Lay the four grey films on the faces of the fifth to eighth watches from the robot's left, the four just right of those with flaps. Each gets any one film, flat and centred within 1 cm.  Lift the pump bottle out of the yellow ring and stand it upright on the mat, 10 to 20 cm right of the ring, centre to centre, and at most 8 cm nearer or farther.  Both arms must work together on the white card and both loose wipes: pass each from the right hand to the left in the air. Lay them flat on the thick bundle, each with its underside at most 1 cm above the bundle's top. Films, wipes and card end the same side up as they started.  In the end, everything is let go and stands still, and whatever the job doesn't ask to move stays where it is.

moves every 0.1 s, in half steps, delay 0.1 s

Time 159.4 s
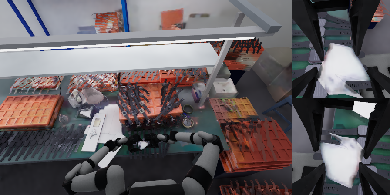C551 R494771354424564490487500599049e580678318 L490772352582557498497500400075e407709281

L500500500500500500495
L498500500500500500508
hold
hold
hold
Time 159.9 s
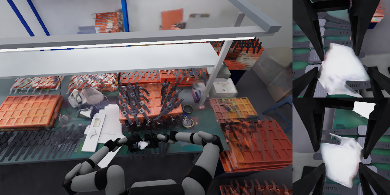C551 R494771354424565490487500599049e580678318 L490772352582557498497500400074e407709281

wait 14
R500500500500500500526 L500500500500500500506
R500500500500500500526
R500500500500500500515
hold
hold
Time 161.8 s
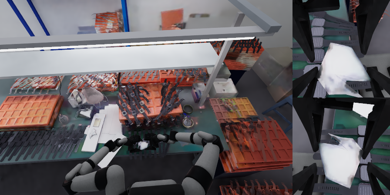C551 R494771354424565490487500599073e580678318 L490773351582557497497500400074e407709281

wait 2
R508492501
R516482503
R522476504
R518484505
R520492503 L490500501
R524496500 L476500502
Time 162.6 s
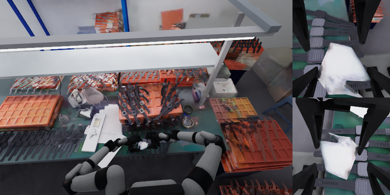C551 R497767355424565490487499599073e582675316 L490772351582557497497500400074e407709281

R532496502 L466502502
R534498500 L462504503
R534498500 L468504500
R536500501 L468504500
R538500503 L466504500
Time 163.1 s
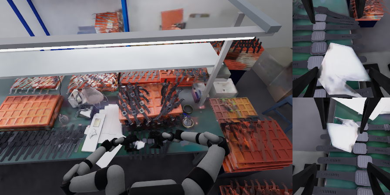C551 R503766355424564490487500599073e585674314 L483772352582557498497501400074e406706279

R532500502 L470502500498498500500
R534500504500504498500 L472502500498492500500
R538500505500510498500 L472504500498488500500
R540500503500514500500 L470504502500484502500
R534496502502514502500 L472500502500484500500
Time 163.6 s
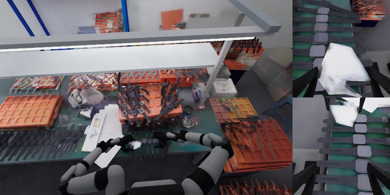C551 R511766355424564492490500600073e588672311 L476773352582557502502500400074e404704277

R530496504502514502500 L474500500500486500500
R532496504502514500500 L474502500500488500500
R532496504502514502500e524498478 L474500502500488500500
R532494504502514502500e524500476 L474500502500486500500
R536500504500514502500 L472500502500484500500
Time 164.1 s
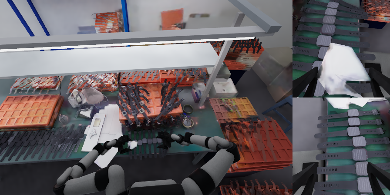C551 R518764356422563502501499600073e592670306 L469773353581557511514500401074e402699275

R536504501500514500500 L472500502500486500500
R534504500500516500500 L472502500500486500500
R528500498500514502500 L476502500500486500500
R530498500500512502500 L476502498500486500500
R532498502502514502500 L476500498500486500500
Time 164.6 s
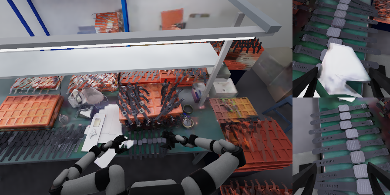C551 R525764357423562511512497599073e596669302 L462773354579557522526501404074e401695272

R534500500502516502500 L474504496498486500500
R534500500500516502500 L474506496498486500500
R534500500500514502500 L476506498498486500500
R530500500500514502500 L476506496498488500500
R530502498500514502496 L476504496498488500500
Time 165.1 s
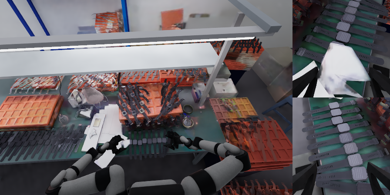C551 R533763358424561521524496597073e599668297 L456772355576557531538501407074e400691271

R530502498500514502500 L474506496498486500500
R532502498500516502500 L472506496498486500500
R534500498500516502500 L472508496498486500500
R532500498500514504500 L472508498500484500500
R530502500500514502500 L474506496500486500500
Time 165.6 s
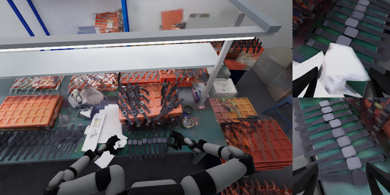C551 R540762358426560530535495594070e601667293 L450772356572557540548501412074e400688269

R532504498500514502500 L474508494498486500500
R532502498500514502500 L472508498498486500500
R534502498500516502500 L470508498498486500500
R534502498500516502500 L468510498498484500500
R532502498500514502500 L468510496498484502500
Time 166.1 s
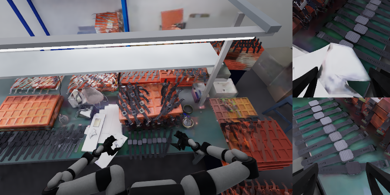C551 R547761359429558539545495589070e603666290 L444773356567556548558501418074e400686268

R530502498500514502500 L472510496498486502500
R532500498500514502500e512502479 L472508496498486500500
R532502496498514502500e512502479 L472508496498486500500
R536504497498516502500 L468510496498486500500
R536504499500516502500 L470510496498484500500
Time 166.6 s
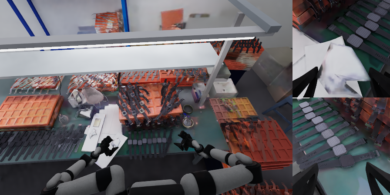C551 R554760360432556547555495584070e605666285 L437774357561556555567500426074e400684268

R534502498500516502500 L468510496498484502500
R532502498500514502500 L472510496498486500500
R532500500500514502500 L472508498500486500500
R532502500500514502500 L470510496498486502500
R534502500500516502500 L470512494498486500500
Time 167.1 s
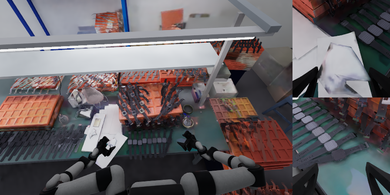C551 R561760360437555555564496577070e605665283 L431774357554556563575501434074e400683267

R536502499500516502500 L468510496498484500500
R538502499500516500500 L468512494498484500500
R534504498500514500500 L472510494498486502500
R532506500500514502500 L470510496498486502500
R534506504500516502500 L470510496498486500500
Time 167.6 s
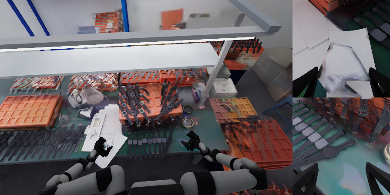C551 R568759361443553563572496569070e606665280 L424775357546556568583501444074e400683267

R538506507500516500500 L468510496498484500500
R541506509500516500500 L468512494498484500500
R541506509500516500500 L470510496498486500500
R535504508502514500500 L472510494498486502500
R533506514502514500500 L472510494498486502500
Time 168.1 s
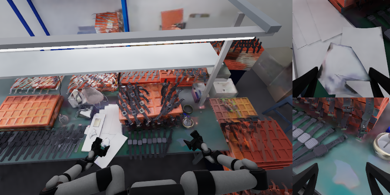C551 R574760363450552569580497560070e606665280 L417776358538556573589500454074e400683266

R533508518500516502500 L470510494498486500500
R531510520500516502500 L468510496498484500500
R525510520500514500500 L468510496498484500500
R523512520500514500500 L470510494498486500500
R523510520502514502500 L472510494500486500500
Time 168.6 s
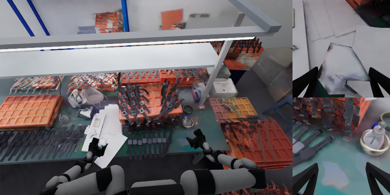C551 R581760368458551575587497550070e607667282 L411777358529557577594500465074e400683266

R519514519500514502500 L474512494498486500500
R517514521500514502500 L472512494498486500500
R514512525500514500500 L470510496498484502500
R516516525500514500500 L470512494498484500500
R516518523500514502500 L474512494498486500500
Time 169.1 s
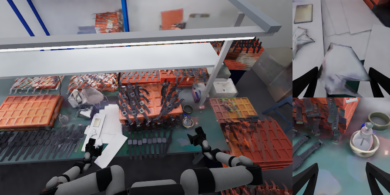C551 R585762374466549580592498540070e606670285 L403778358519556580597501477074e400683266

R515516521500512502500 L474514494498486500500
R513516521500512500500 L476514496498488500500
R514514523500514500500 L472514496498490500500
R512514523500514502500 L470512496498492500500
R513516521500512502500 L470512498498492500500
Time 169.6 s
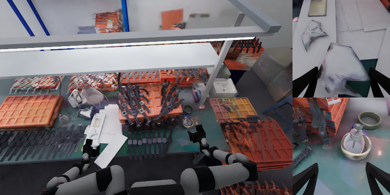C551 R588764380475548584596499530070e606673289 L397780358511557581599501486074e400685266

R514516523498512500500 L472510502500492498500
R513516521498512500500 L476510502500492498500
R509512515500510500500e502518506 L482510499
R509514513e502518504 L486512501
R507520509 L488514503
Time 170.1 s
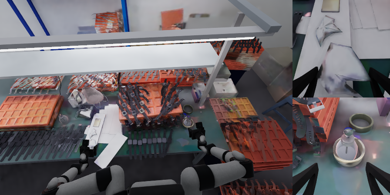C551 R590765387482546587598500521070e605677292 L390782358506557582600501492074e399687267

R509520509 L490518501
R507516511 L492518501
R503512512 L492516501
R505512510 L492514501
R507512509 L494514500
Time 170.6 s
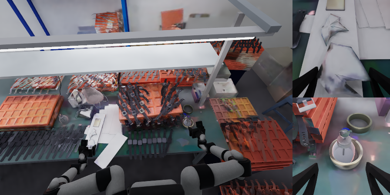C551 R592767390483546587598499520070e605679294 L387784359506557582600501493074e400690267

R505512508 L494514500
R506512506 L496514500
R504512504 L496512500
R506512506 L496512500
R506512506 L494512500
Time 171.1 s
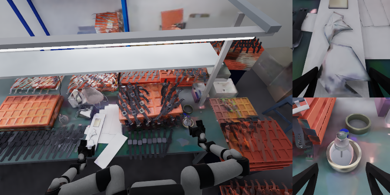C551 R593767392483547587598499520070e604681295 L385786360505556582600500493074e400692267

R504512506 L494514500
R504512504 L496514498
R506512506 L498514498
R506512506 L496512500
R506512506 L494512500
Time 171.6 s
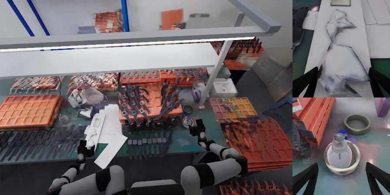C551 R593768395483547587598499520070e604682297 L383788360506556582600500493074e400694268

R504510504 L496510500
R504510500 L500510498498500500516
R502510498 L502508498498500500516
R502510498 L500506498498500500510
R502508498 L500504498
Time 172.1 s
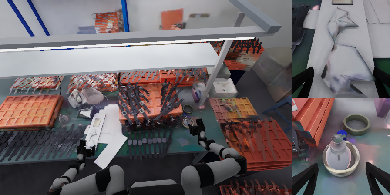C551 R594769396483547587598499520070e603683297 L382789360506557582600500493087e400696268

R504506498 L500504498
R502506498
hold
hold
hold
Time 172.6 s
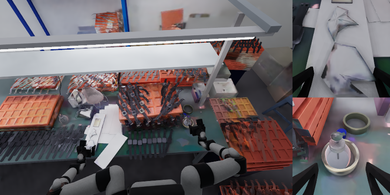C551 R594770396483547586598499520070e603683297 L383789360506557582600500493088e400695268

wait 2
L500502500486500501500
L500502500472500502500
L498502498464500501500
L498498500466500504500
L500498500466500504500
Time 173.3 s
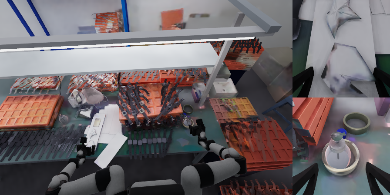C551 R594770396483547586598499520070e603683298 L382790360505572569600500493088e400692270

L504498502466500502500
L506500504466500502500
L504500504468500502500
L504500504468500502500
L504500504466500502500
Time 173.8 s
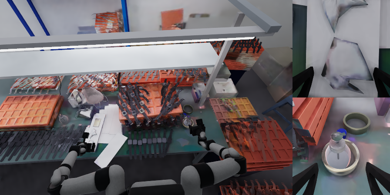C551 R594770396483547586598499520070e603683298 L382790359502590543600501493088e401693275

L506500504466502502500
L506500504468502502500
L506498506482500501500
L508498507
L506500504
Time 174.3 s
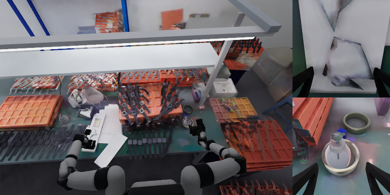C551 R594770396483547586598499520070e603683298 L381791359500598519600502493088e405697284

L504500504
L504498504
L504498504
hold
R495504510 L502492504
R493510520 L502486506
R488514525 L500480506
R486516523 L498480504
R489512515 L500484504
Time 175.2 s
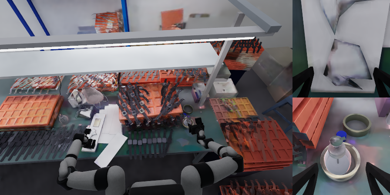C551 R593771400483547587598499520070e602686300 L382789360500598519600502493088e405696284

R491510513500498502495 L500480494
R495510514500498500495 L503476484
R495510516 L498474476
R491512515 L494478472
R489510517 L496478474
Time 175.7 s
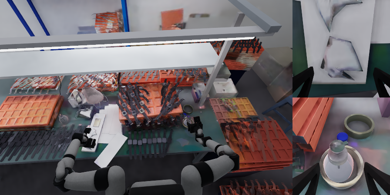C551 R592774404482547586598499520065e600689303 L384784359502598520600500492088e403692282

R491512515 L498476474
R493508510 L495484480
R491508509 L495486482
R493510514 L503484480
R491510517 L508480476
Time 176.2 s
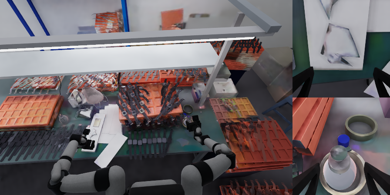C551 R591776408483547586598500520065e597692306 L385780354501598519600500493088e402687278

R489512515 L502478478
R489510513 L499476480
R491510511 L501478482
R493508512 L501480484
R496506506 L501484486
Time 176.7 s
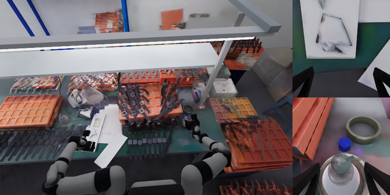C551 R589778412482547587598500520065e595695308 L387775349502598519600500493088e401681274

R496502500 L501484486
L501486486
L499488488
L499488490
L501488490
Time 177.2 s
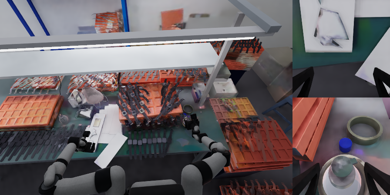C551 R589778412482547586598500520065e594696309 L389773347501598519600500493088e401677272

L501490490
L501490492
L501490492
L501490492
L499490492
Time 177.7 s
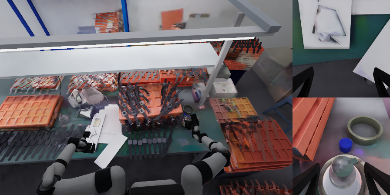C551 R588778412482547586598499521065e594696309 L390771345501598519600500493088e401674271

L499492490
L501492490
L501490492
L499490492
L499490492
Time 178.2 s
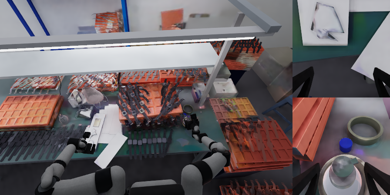C551 R588778412482547586598499521065e594696309 L391770343501598519600500492088e401672269

L499494492
L498496496
L496496498
L496496498
L498498498
hold
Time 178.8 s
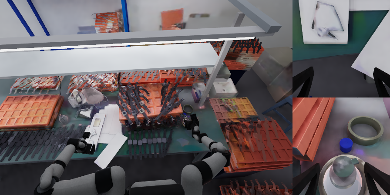C551 R588778412482547586598499521065e594696309 L391769343501598519600501493088e401671269

hold
R500500500500500500494
R500500500500500500494
R500500500500500500488
R500500502500500500488
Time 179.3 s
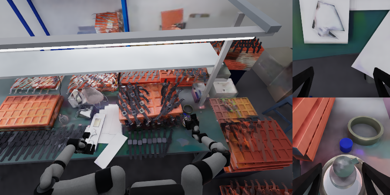C551 R588778412482547586598499521056e594696309 L391769342501598519600501493088e401671268

R500500502500500500488
R502502500500500500488
R504502498498500500488
R500502498498500500488
R500502500500500500488
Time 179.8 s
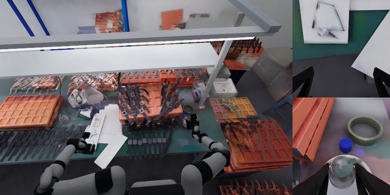C551 R588778412482547586598499521037e594696309 L391769342501598519600501493088e401671268

R502500500500500500494
R500500500500500500494
R500500500500500500494
R500500500500500500504
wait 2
R502496502
R504490506
R506488506
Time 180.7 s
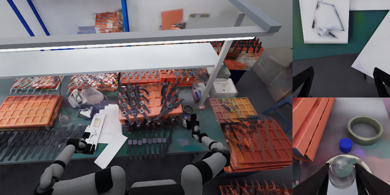C551 R588778412482547586598499521037e594696309 L391769342501598519600501493088e401671268

R508488507
R507484509
R509480513
R509448513
R509418511
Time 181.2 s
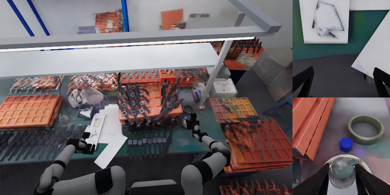C551 R588777412481549585598500522035e595694309 L391769342501598519600501493088e401671268

R523424512506502500504
R537444515506504500500
R538470507
R536474506
R533468510506502498500
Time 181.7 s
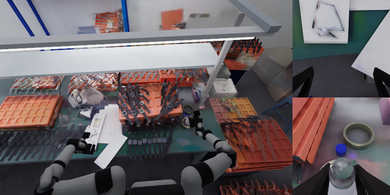C551 R593769412480550584598501522034e597688306 L391769342501598519600501493088e401671268

R535472510506502498500
R537476511
R539480509
R540486505
R540488505
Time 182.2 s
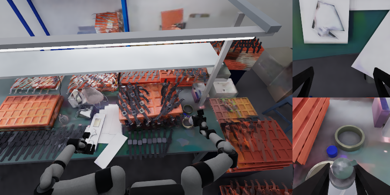C551 R600766413481549585598500522034e598687306 L391769342501598519600501493088e401671268

R530488504
R528488504
R532484506
R540484507
R538488505
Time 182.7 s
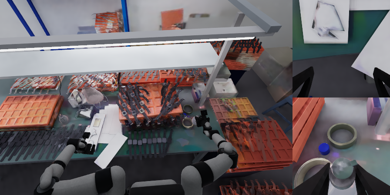C551 R606767413481549585598501522034e599688305 L391769342501598519600501493088e401671268

R536490504
R526488506
R524488506e506506494
R526488506e506508496
R536492501
